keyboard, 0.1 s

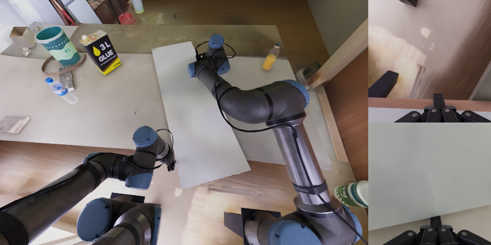R 124 735 847, -9 92 37, -22 -38 90, 1. L -91 731 186, 19 98 -2, -23 7 97, 1. Camera 758, -4 87 49, 100 5 0

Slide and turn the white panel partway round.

R> a2 q1 x1 L> d6 s2 q1 x1
